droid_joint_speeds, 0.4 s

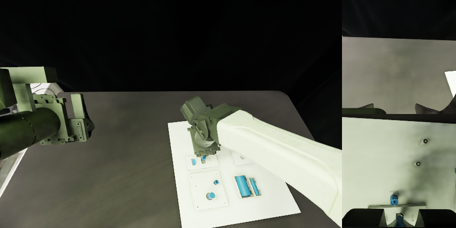R joints 27 107 75 -49 10 21, 304 -112 49, 22 -9 -97, 8 -99 11, 10. L joints -1 72 71 -42 0 0, 333 245 234, 74 -1 -67, -1 -100 0, 72. Camera 142 13 564, 56 -3 -83, -5 -100 0

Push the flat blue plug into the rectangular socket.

[0.00, 0.00, -0.01, 0.01, 0.00, -0.01, 1.00, 0.00, 0.00, 0.00, 0.00, 0.00, 0.00, 0.02]
